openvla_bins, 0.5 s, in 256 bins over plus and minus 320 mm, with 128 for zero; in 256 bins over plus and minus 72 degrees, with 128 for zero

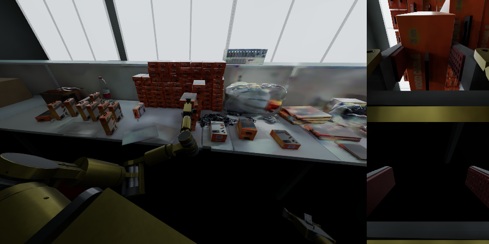R 634 529 665, 33 20 92, 90 24 -38, 83. L 35 -125 781, 8 -55 83, 0 84 55, 43. Base. Head 25 33. Camera 587, -1 -84 -55

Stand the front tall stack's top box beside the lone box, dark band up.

128 128 128 128 128 128 255 122 113 118 127 150 142 116 128 128 128 128 128
